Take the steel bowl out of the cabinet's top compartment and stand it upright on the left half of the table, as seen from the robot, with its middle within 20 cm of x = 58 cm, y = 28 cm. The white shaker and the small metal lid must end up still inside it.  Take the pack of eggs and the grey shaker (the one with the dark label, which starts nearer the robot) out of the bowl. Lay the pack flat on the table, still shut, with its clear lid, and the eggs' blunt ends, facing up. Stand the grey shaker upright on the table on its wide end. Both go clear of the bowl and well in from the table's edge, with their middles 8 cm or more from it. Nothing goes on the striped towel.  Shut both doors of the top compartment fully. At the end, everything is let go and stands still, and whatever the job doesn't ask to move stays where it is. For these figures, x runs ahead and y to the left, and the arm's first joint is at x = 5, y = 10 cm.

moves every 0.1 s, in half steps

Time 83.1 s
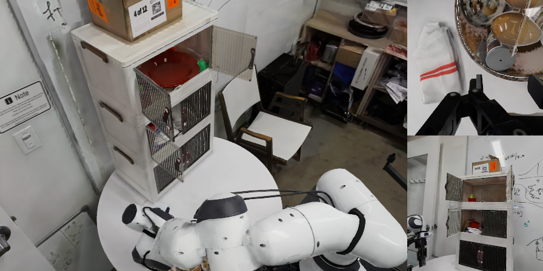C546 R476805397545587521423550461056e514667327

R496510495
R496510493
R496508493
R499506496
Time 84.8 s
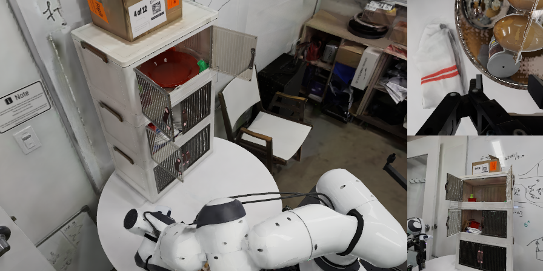C546 R479810397547585523424553462056e514671326

R523550505497498510500
R513538502497498510500
R509532501496498508500
R506528500496498508500e497498516
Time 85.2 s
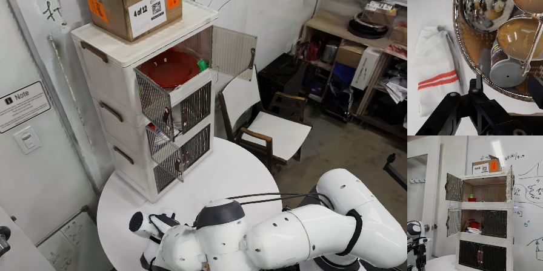C546 R482815397547585523424552462056e514673327

R506528500496498508500e496498518
R505524502496498508500
R506522504498498507500
R508522504498498507500
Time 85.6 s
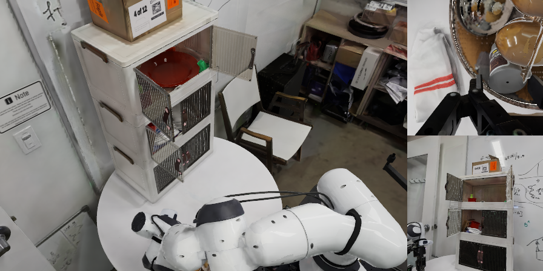C546 R483818397546586522423551462056e513674329

R508524504500498506500
R508520504500498506500
R505516502500498506500
R501512504500498506500
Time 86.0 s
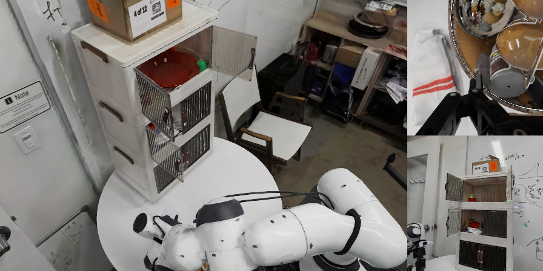C546 R484819397546586522423551462056e513675329

R501510502500498506500
R499510503500498506500
R503508501
R503504501
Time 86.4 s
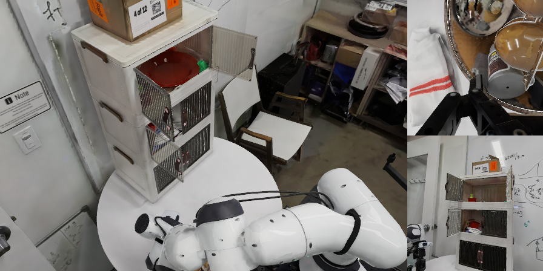C546 R484820398544587523422550462056e513675329

Re497490510
hold
R499494498
R497492497
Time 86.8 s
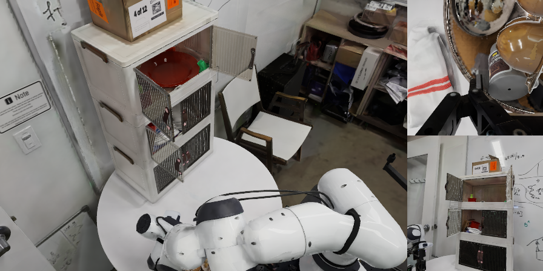C546 R484821398543587523422549461056e513675330

R497492497
R499494496
R501496497
R504498499
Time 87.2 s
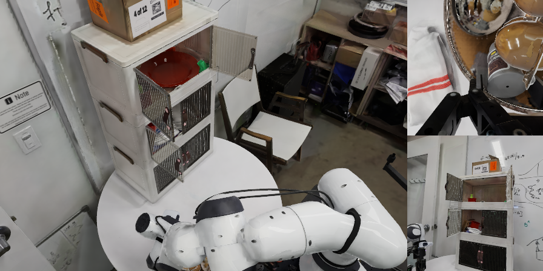C546 R483820398543587522422549461056e513674330

R504500499
hold
hold
hold
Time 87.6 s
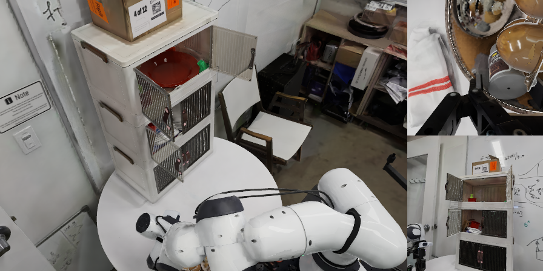C546 R484820397543587522422549461056e513673330

hold
hold
R501500502500500500460
R501500502500500500460
R500500500500500500460
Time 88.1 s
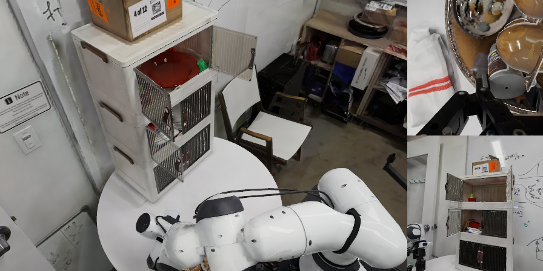C546 R484820397543587522422549461042e513673330

R500500500500500500460
R501500502500500500460
R501500502500500500460
R501500502500500500460
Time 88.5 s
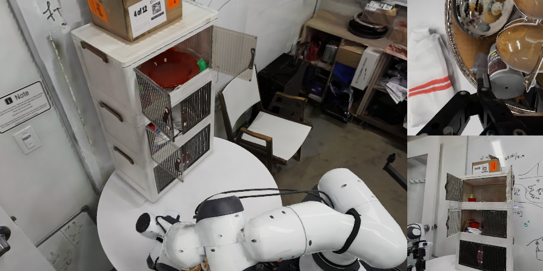C546 R484820397544587522422549461041e513673330

R501500502
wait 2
R500500500
R500488500
R500474500
R498462501
R498452501
R497442503
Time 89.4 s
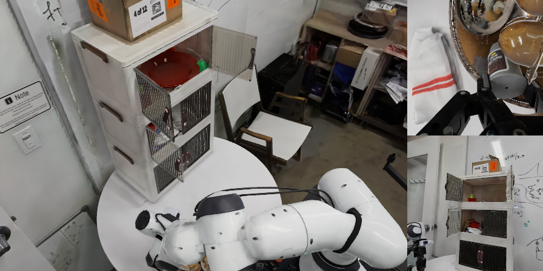C546 R483817398543588522421548462041e513670330

R499436503
R496420506
R494408508
R494396508498496494490
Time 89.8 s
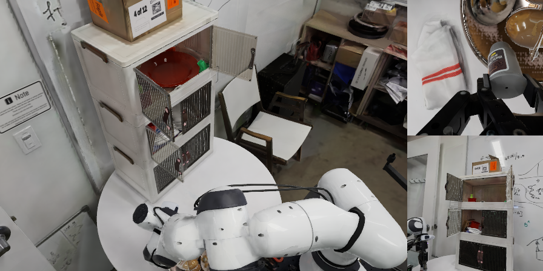C546 R481807401542588523420548463041e513663330

R496390508496496495490
R500418500496496495490e508436493
R504446494496496495490e507456496
R509472489496496495490
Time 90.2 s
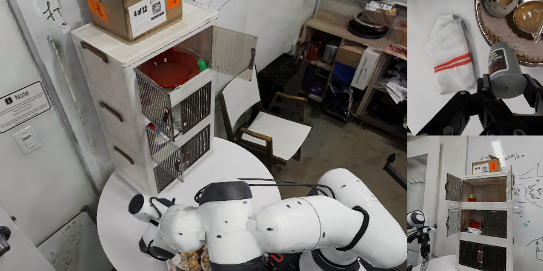C546 R480796402542588523421548463041e514655329

R509488489496498495490
R507494489496498495490
R505496490496498495490
R501494491497496497490
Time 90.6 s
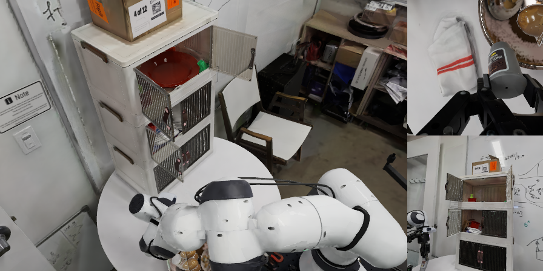C546 R481796402543587523421549462041e514654329

R497494492
R497494497
R497496499
R499496503
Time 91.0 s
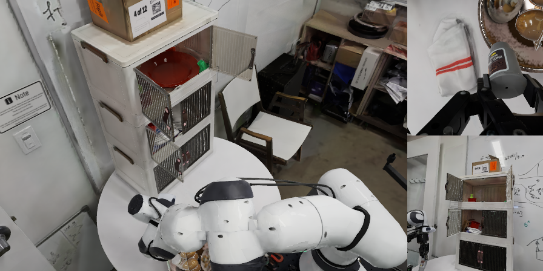C546 R481795401543587522422549461041e514654328

R501498504
R501500504
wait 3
R531506504497510503490
R559512505492518509490
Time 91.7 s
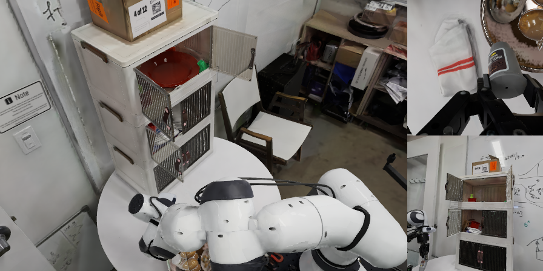C546 R483795401544587521422549462041e514653329

R556512504493518511490
R565514505491522516490
R568516500488526519490
R578518499486528522490
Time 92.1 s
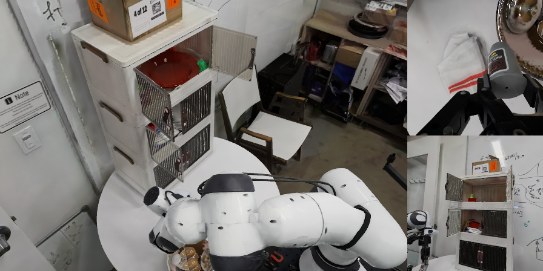C546 R493797403544588515418547468041e514651331

R558512497489522518490
R558512501488526521490
R560512503489530523490
R561512506489530523490
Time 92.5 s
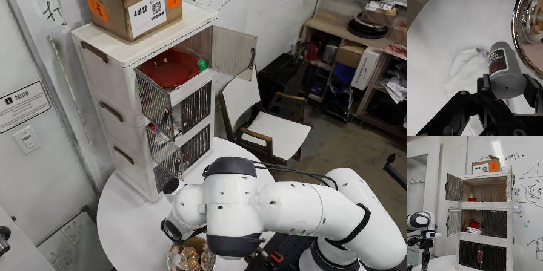C546 R506800403539592503411539477041e515646340

R568514519486534526490
R569514527484540529490
R546508522489532523490
R537506534487534524490
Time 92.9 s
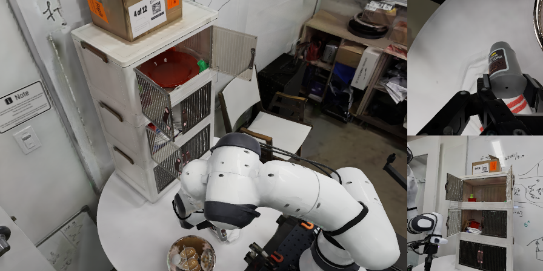C546 R518802406530595489405529490041e516643355

R529506541488538525490e535474627
R529510547484544527490e545480637
R532512557482546527490
R533512565482548527490
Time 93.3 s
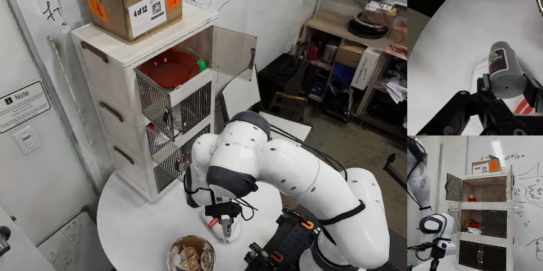C546 R525804413517596476402519507041e521640372

R526514563480550528490
R520516565478550529490
R518520566478550529490
R518524570480550528490
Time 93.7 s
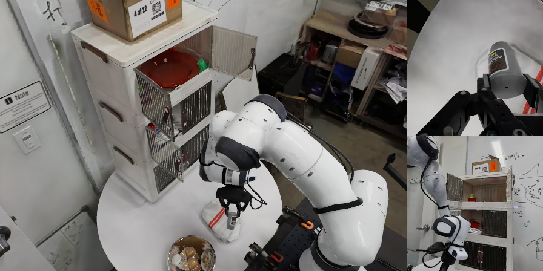C546 R531804421498593463405509529041e531641389

R521530575480550528490
R523538579479548526490
R526546582479548526490
R525550586479548526490
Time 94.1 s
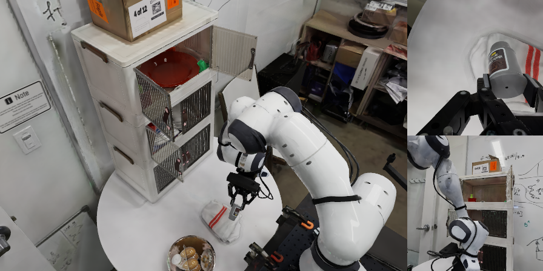C546 R536804431476586456413502550041e542644403

R525554591479548526490
R524556595481548525490
R525558597479550524490
R514552571484538516490
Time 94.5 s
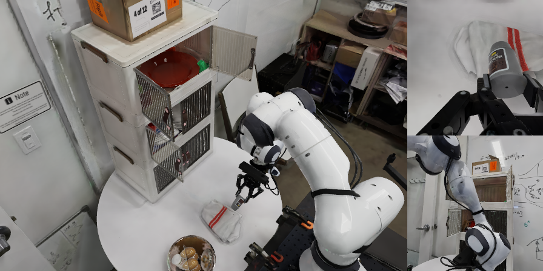C546 R542807444456578455426496567041e554653415

R512552572482538515490
R509552577480540515490
R503548564483534512490e567580534
R511550575482538515490e581590533
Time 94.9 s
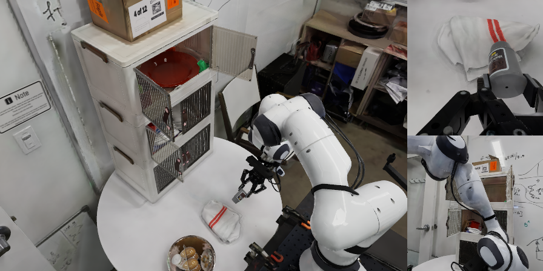C546 R544810452444571457435495576041e563660420

R517552581481542517490
R514546567481536513490
R518552572480538515490
R518558576479540518490
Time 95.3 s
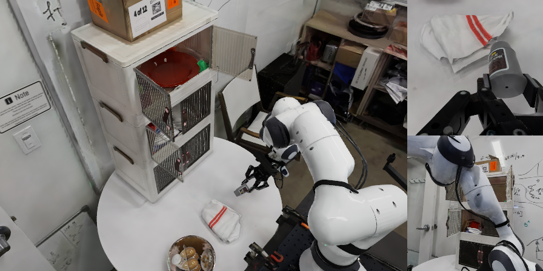C546 R548813462432563463449496586041e575670424

R509554564482534515490
R505572547484526510490
R497582528489518506490
R489584518491514503490
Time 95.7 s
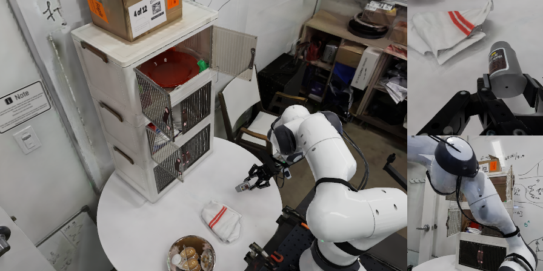C546 R551817468425557467458497591041e583679425

R487578513492510501490
R489570510492510501490e532586483
R493560511492510501490e534576482
R499554509494510500490
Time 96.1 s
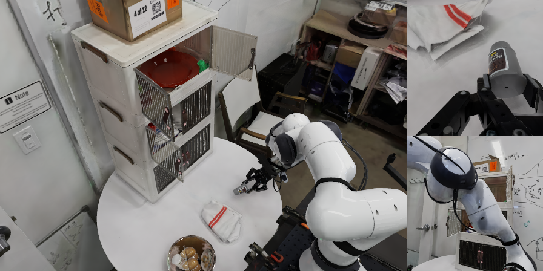C546 R549825468423555467459497591041e585689423

R506552511495508498490
R505552509494508496490
R502552506494508496490
R501552504494506496490
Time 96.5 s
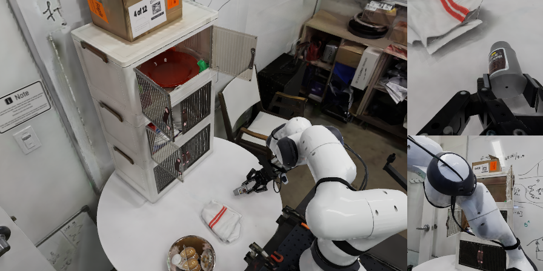C546 R549827469423555468460497591041e587692422

R503548501494506496490
R503542501494506496490
R503536501492508496490
R503530501492508496490
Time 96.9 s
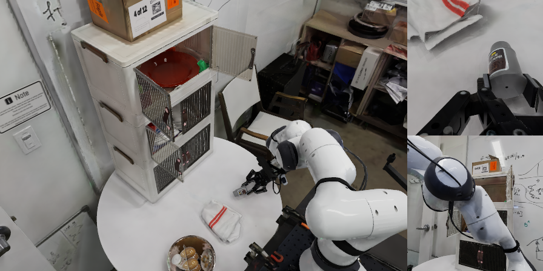C546 R549830470423555468460497591041e588696421

R503528501492508496490
R504526499492506496490
R502524499494506496490
R503518501497504497526
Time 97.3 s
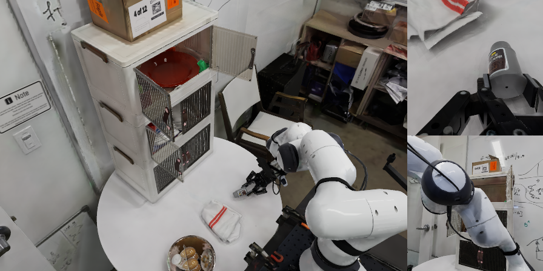C546 R549832469423555468462500592041e589698420

R501512504499502498526e510506499
R499506504501502497526
R499500504501500497518
R501496502502500499508
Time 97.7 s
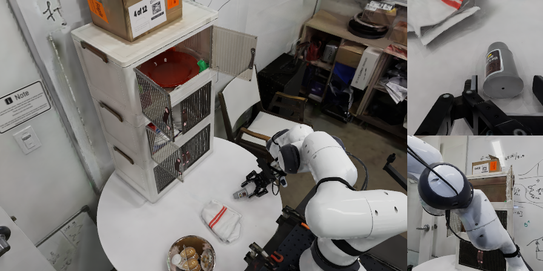C546 R549834470423555469463500593066e590700419

R499496498
R499496498
R499496496
R501496497
R501496497
R501496497
R501496497
R501496497
R501496497
R501496496
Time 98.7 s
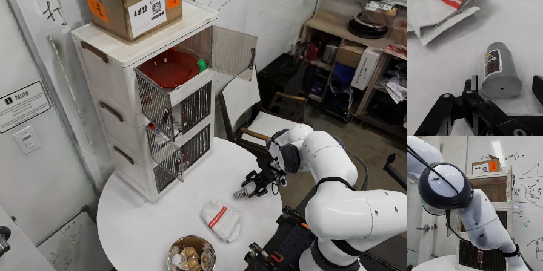C546 R549833470423556469462500593066e590700419

R501498496
hold
hold
hold
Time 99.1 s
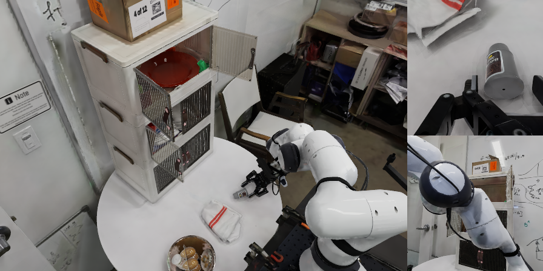C546 R549833469423556469462500593066e589698420

R496500499505500490500
R496500499509500478500
R490496497513500464500
R484490495517500456500
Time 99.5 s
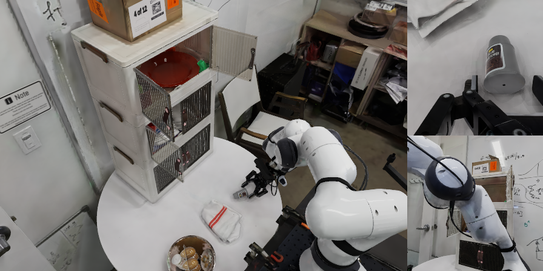C546 R550835470430565472462500593066e585693421

R482484491517500452500
R485480486519500449500
R495480485519502449500
R502480487520502449500e401416481
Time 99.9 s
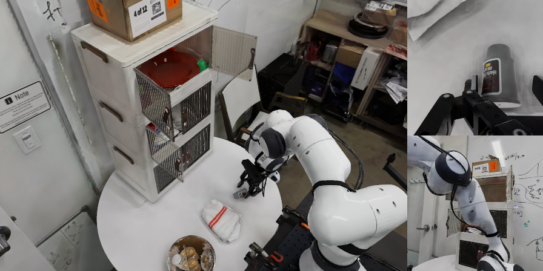C546 R546834469450584478460500592066e570679422

R507482489520504449500
R506482494520506449500
R501484497519510449500
R500486500519510449500
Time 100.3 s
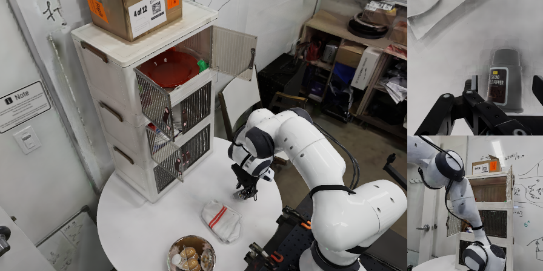C546 R545833467471595487459500591066e557672418

R499488504520510449500
R500490506522508448500
R499492509522508448500
R499494511522508448500
